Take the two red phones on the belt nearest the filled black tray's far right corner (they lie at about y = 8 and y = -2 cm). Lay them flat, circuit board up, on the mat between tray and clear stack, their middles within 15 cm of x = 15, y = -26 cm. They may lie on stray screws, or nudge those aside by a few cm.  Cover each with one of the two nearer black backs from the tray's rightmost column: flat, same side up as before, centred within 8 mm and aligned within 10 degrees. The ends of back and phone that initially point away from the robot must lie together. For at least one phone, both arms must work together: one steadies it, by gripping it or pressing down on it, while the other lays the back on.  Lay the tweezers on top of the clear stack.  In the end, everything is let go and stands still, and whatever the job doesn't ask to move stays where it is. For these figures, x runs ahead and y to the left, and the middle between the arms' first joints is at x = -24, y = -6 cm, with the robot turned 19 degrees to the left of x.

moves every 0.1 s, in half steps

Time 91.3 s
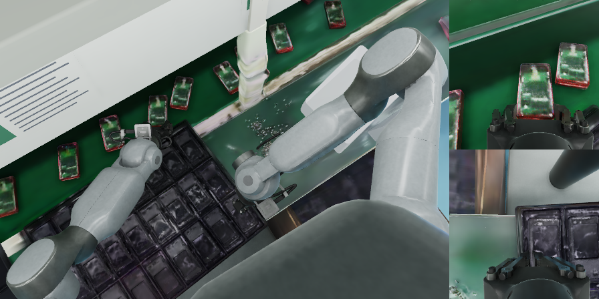C570 R518770301500600499418499443008e581634335 L446773371497570571600500504060e418680247

R500500500500500500493 L498500499500500500460
L500500500500500500460
R500494500 L500478500
R500486500 L500454500
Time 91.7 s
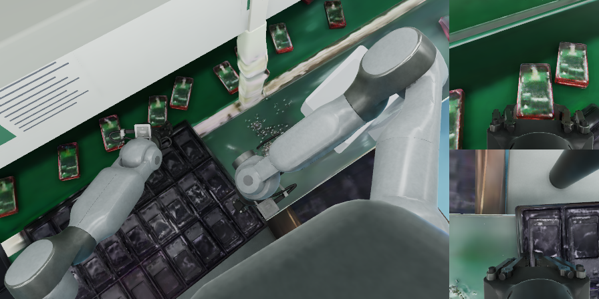C570 R518769301500600499418499443008e581634335 L446771370497571571600500504060e417679246

R500478500 L505436499
R500472500 L515432495
R502466504500506500493 L537458480503510499490
R508462507500514500493 L554478471503516499490
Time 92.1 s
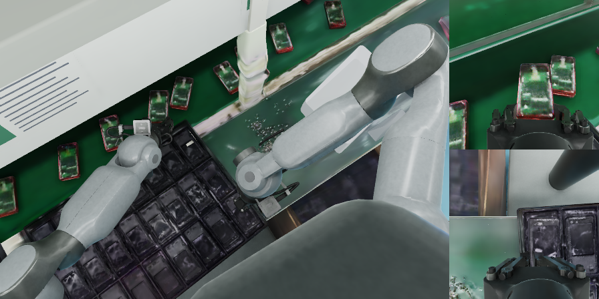C570 R519764301500600499416500446008e585631334 L449761368499570572600500501060e412676243

R515470511502522501493 L558496459500516500490
R518478513502528501493 L562500457500514500490
R524482511500530500493 L560502456500514500490
R525482512499528502493 L557504457500516500490
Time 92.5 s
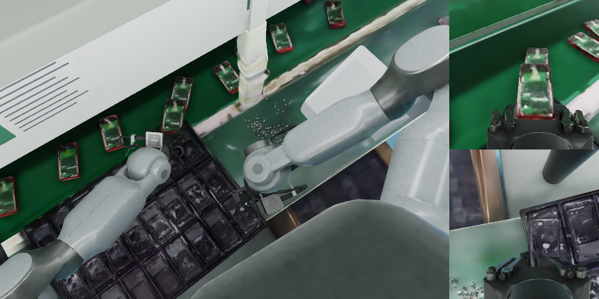C570 R523759303500600499407500463008e593629331 L461761360507569572600500490060e410677240

R525484512499528502493 L556502458500516500490
R527488513500530500493 L557502457498514499490
R527490513500530500493 L559502458498514499490
R527492513500530500493 L556502458500514500490
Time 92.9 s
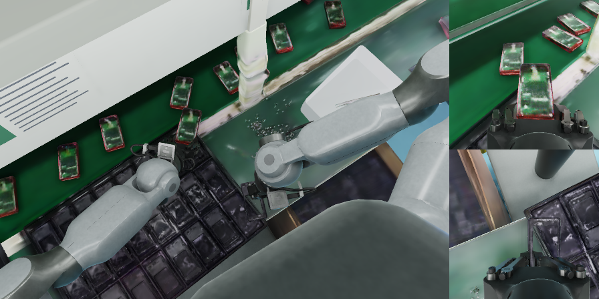C570 R529757305500600499401500483008e602629327 L472761352514570570598500480060e408677238

R529494514500530500493 L555504456500514500490
R529496514500530500493 L555504456500516500490
R529498514500530500493 L557502457500516500490
R529498514500530500493 L557502457500514500490
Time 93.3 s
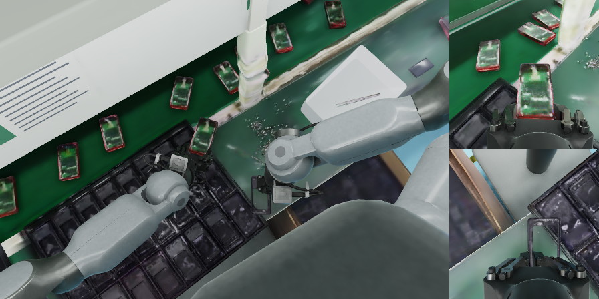C570 R534757308500600499400500505008e610629322 L483761344521569569595500470060e408678237

R529498514500530500493 L558502455500514500490
R529498514500530500493 L555504456498514499490
R528498516500530500493 L554502457498514499490
R528498516502530501493 L557502457500516500490
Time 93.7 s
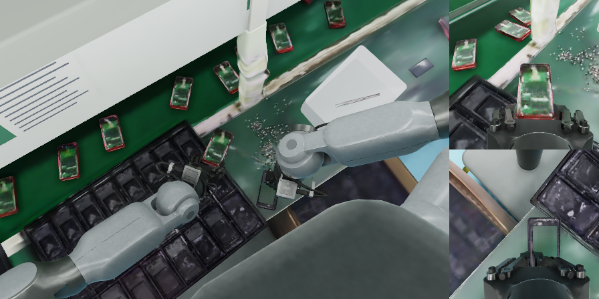C570 R540757310500600499403500526008e617629316 L493762336528570566592500461060e408679236

R529500519502532501493 L560502456500516500490
R528500516499532502493 L560502456500514500490
R528500516499530502493 L560502456500514500490e506496513
R529500519500530500493 L558502455498516499490e505494515
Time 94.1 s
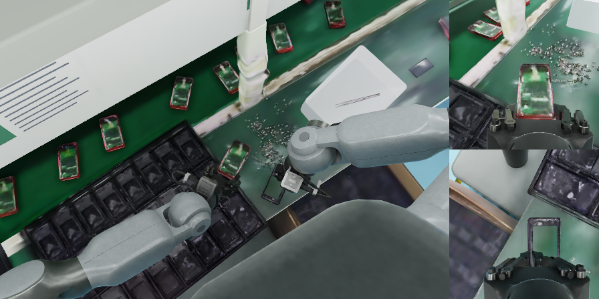C570 R546757313500600499411500546008e623630310 L505763327535570562587500451060e410679238

R529498519502530501493 L556500458500516500490
R529498519502530501493 L555500460500514500490
R531500515500532500493 L558502455500514500490
R529500519500530500493 L557502457500514500490
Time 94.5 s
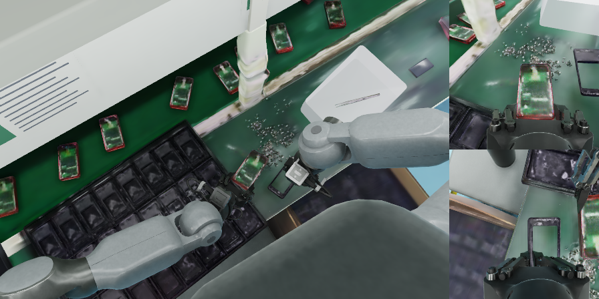C570 R552757315500600499423500564008e628630304 L516763319541570559582500443060e412680240

R515500511502518501493 L555502456498516499490
R502502504502506501493 L557502457501516498490
R496504495 L554506457500514500490
R494506494 L555508456498514499490
